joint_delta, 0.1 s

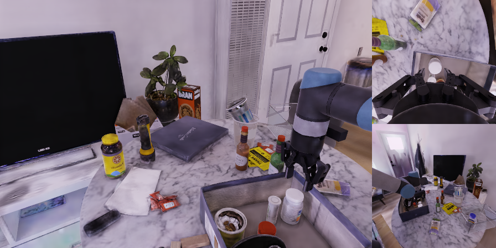R joints -194 -86 129 -133 -90 96, 439 33 145, 0 0 -100, -94 34 0, 54. Camera 265 604 582, 66 -60 -44, -69 -73 -3

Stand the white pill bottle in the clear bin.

R503506508485500504499
